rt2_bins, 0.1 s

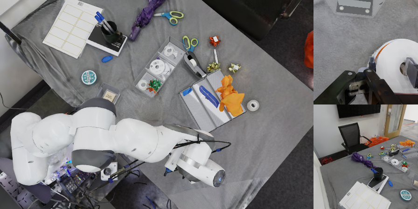R 378 -366 75, -5 57 -82, 98 19 7, 46. Camera 264 -367 1351, 17 16 -97, 70 -72 0

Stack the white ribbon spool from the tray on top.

0 126 130 136 128 128 128 109
